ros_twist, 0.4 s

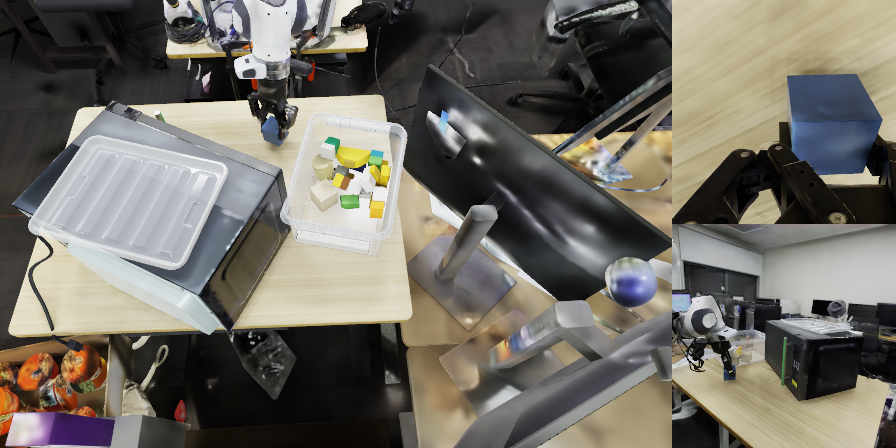R 563 17 45, 28 -12 -95, 53 85 5, 52. Camera 1345 137 948, -47 3 -88, 7 100 -1

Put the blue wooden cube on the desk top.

twist: {linear: {x: 0.000, y: -0.001, z: 0.001}, angular: {x: 0.01, y: -0.01, z: -0.01}}
gripper: {position: 0.013}
